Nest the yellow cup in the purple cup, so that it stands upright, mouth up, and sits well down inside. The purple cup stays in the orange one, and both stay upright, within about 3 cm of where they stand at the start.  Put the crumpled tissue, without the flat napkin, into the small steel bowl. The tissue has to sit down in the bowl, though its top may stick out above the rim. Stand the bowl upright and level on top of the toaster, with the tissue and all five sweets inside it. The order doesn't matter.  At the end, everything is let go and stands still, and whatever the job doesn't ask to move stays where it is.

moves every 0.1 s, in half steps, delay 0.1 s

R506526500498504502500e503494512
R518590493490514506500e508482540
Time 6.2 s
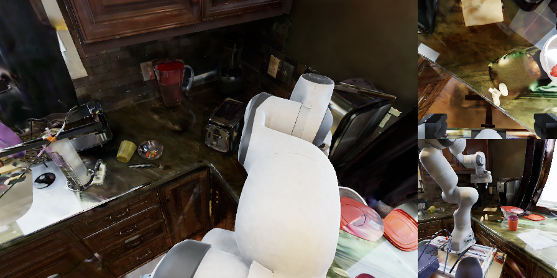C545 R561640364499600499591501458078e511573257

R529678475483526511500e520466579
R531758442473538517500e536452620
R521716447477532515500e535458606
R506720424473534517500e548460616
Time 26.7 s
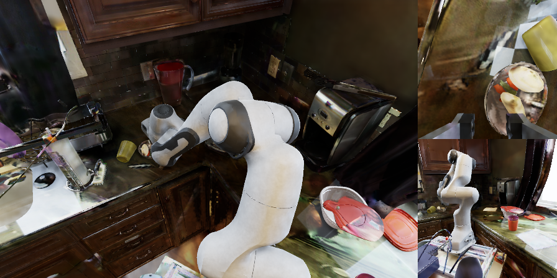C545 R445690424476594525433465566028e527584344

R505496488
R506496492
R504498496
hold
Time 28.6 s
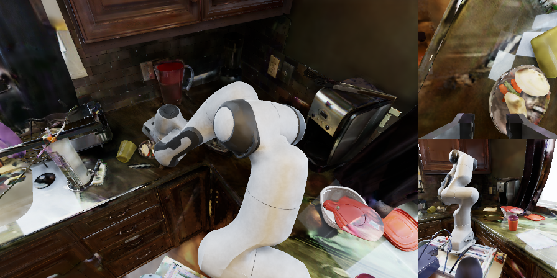C545 R447691424473593524425464556028e530584344

R490546533494474502500
R483548529496484502500
R481548523496492500500
R481546519
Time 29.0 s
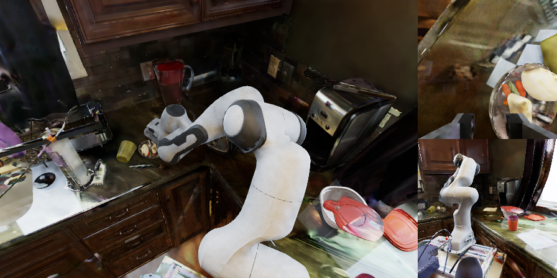C545 R448696428468593517418463544028e535591351

R483544517
R487536517
R489532517
R491530516
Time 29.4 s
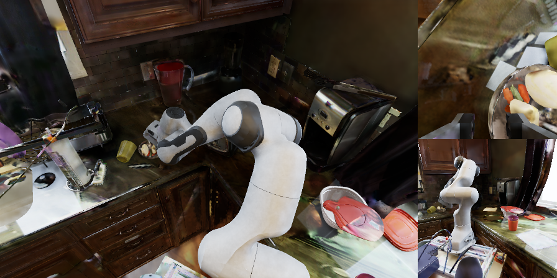C545 R446700428467593515418463544028e534594354

R491532516
R489534517
R489534517
R489530517
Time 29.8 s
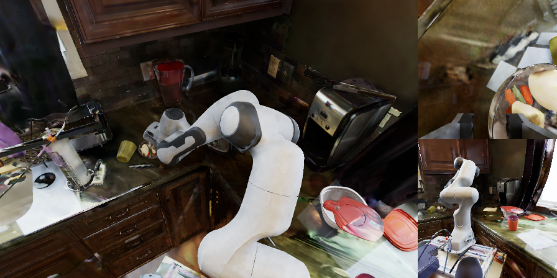C545 R445703429467593515417464543028e533596355

R491524514
R493520514504500498494
R495518514504500498494
R495516512504502498489
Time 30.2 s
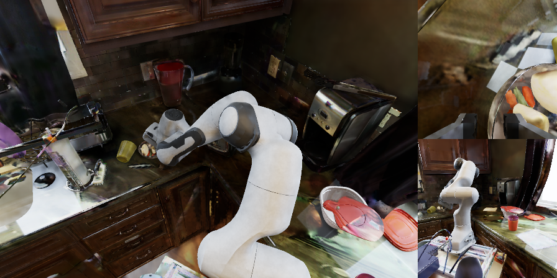C545 R445704429467593515417464543021e533597356

R495516512504502498490
R494514510502502498491
R494512506502502500496
R496506504
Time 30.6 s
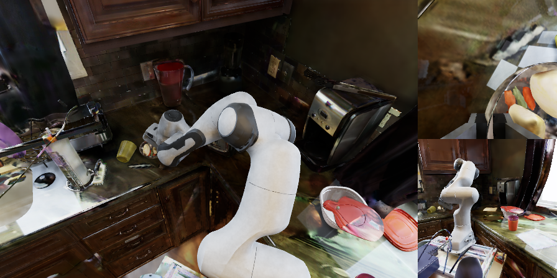C545 R444705430468593516417464543004e532598357

hold
hold
hold
R502502498498500498504
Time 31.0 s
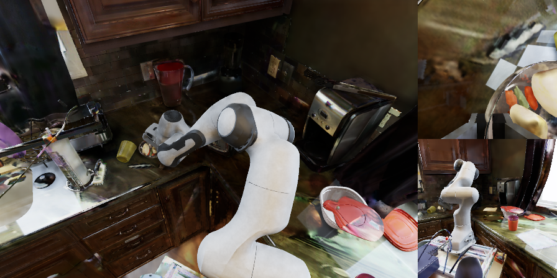C545 R444706431468593517417464543004e532599358

hold
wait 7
R502502498
R502502498
R502502498
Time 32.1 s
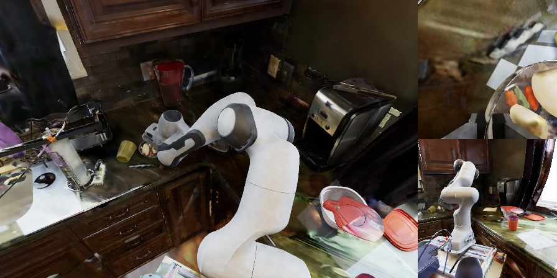C545 R444706431468593517417464543004e532599358

R502502498
R504472496
R506442496
R522404493500516502500
R536370492504532504500
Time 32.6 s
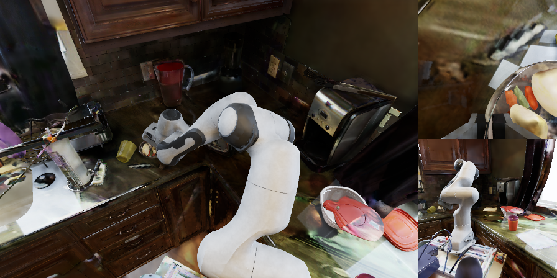C545 R444704431469594515417466545004e533598356

R555350487506544500500
R567344475506550496500
R572344466506552494500
R574350462506554492500
